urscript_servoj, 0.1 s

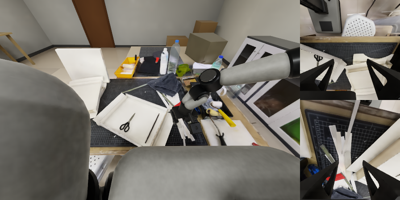R joints -95 47 -105 -114 -35 -34 -45, 325 -97 61, -1 0 -100, -18 98 1, 65. L joints -63 119 -67 -128 -89 -66 3, 226 408 155, 1 0 -100, 0 100 0, 89. Torso joints 554. Base. Camera 64 61 488, 70 0 -71, 0 -100 0
servoj([-1.6546, 0.8261, -1.8271, -1.9853, -0.6057, -0.5983, -0.7936]) # right
rq_move(71) # right
servoj([-1.1060, 2.0714, -1.1679, -2.2331, -1.5618, -1.1598, 0.0543]) # left
rq_move(2) # left
set_torso([0.554])
set_base([0.000, 0.000, 0.0000])

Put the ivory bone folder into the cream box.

servoj([-1.6558, 0.8378, -1.8303, -1.9854, -0.6259, -0.6051, -0.7813]) # right
rq_move(66) # right
set_base([0.000, 0.000, 0.0001])
